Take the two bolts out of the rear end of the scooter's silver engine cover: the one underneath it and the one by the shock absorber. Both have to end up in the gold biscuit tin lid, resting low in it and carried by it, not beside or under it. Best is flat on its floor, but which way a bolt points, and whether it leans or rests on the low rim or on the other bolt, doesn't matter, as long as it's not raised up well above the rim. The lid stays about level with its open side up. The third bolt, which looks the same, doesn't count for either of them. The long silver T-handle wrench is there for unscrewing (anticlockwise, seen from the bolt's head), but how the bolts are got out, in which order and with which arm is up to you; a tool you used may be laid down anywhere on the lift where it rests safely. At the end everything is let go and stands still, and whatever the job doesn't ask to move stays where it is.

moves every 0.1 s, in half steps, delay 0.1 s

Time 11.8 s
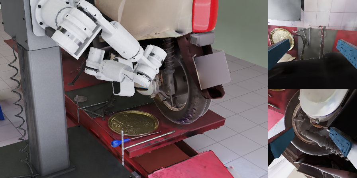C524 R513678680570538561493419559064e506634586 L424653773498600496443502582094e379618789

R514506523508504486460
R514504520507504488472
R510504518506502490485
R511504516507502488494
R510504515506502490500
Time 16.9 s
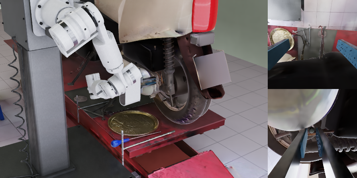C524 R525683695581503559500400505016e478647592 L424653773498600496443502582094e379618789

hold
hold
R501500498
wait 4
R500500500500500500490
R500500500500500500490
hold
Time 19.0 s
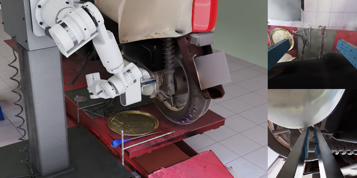C524 R525683695581504559490403520008e478647592 L424653773498600496443502582094e379618789

R502498501470498477500
R502498501471498478500
R500498500470498480500
R500498500470500480500
R500500500471500478500e494504499
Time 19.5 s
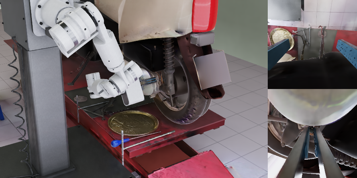C524 R525683695581504559472415544008e479646593 L424653773498600496443502582094e379618789

R499500502470498477500e493504496
R499498502471498478500
R499498502470498480500
R500498500469498479500
R500500500471500478500
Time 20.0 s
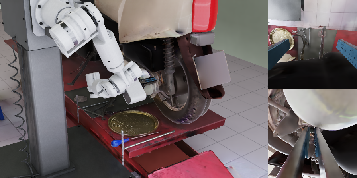C524 R525683696581504559454442567008e479646593 L424653773498600496443502582094e379618789

R500500500484500488500
hold
R502500501500500500508
R500500500500500500508
R500500500500500500505
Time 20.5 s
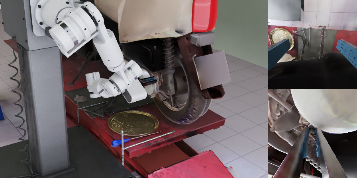C524 R525683696581504559451449571015e480646593 L424653773498600496443502582094e379618789

hold
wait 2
R500500500514500508500
R500500500526500518500
R501500498529502522500
R501502498529502522500e487510490
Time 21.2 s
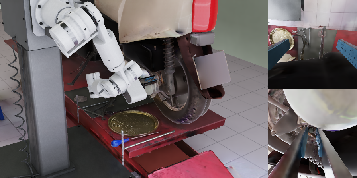C524 R525683696581503559458434562015e479646593 L424653773498600496443502582094e379618789

R500502500530502523500e487510490
R501504498530502523500
R501502498530500520500
R501502498530500520500
R501502498529502522500
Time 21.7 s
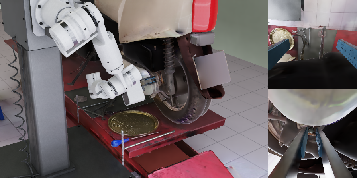C524 R525683696581503559473413542015e477647591 L424653773498600496443502582094e379618789

R501502498529502522500
R500502500529502522500
R500502500530502520500
R500502500530500520500
R500502500529500522500
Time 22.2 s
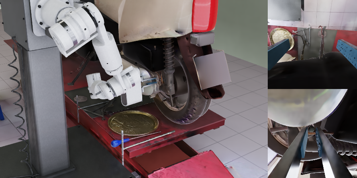C524 R525684695581503559495401513015e476648591 L424653773498600496443502582094e379618789

R501500498516500512500
hold
hold
hold
hold
R497500501
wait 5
R498500499500500500490
